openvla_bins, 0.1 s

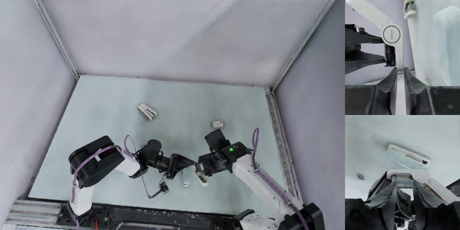R 119 210 845, -12 34 93, 27 91 -30, 24. L 76 204 874, 94 34 5, -18 37 91, 8. Camera 938, 2 -54 -84

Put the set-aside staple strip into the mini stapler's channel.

128 128 128 128 128 128 0 128 128 128 128 128 128 0
